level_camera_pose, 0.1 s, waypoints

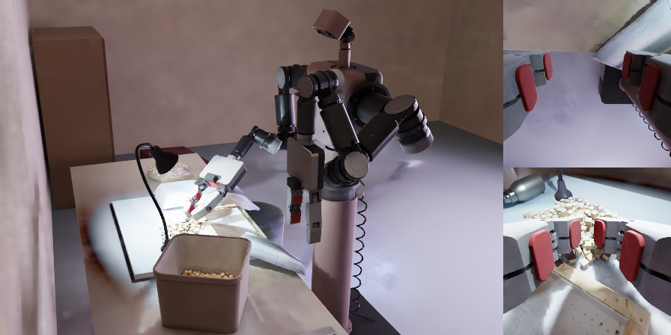R -212 810 1733, -53 52 -67, -77 4 64, 24. L 146 698 1396, 1 100 3, -34 -3 94, 104. Camera 851, 0 34 94, 100 0 0
R447702683447552433423504564024 L537675599501600503466497594104

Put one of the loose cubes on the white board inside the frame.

R447703684447553434423503564034 L537675599501600504466497594106
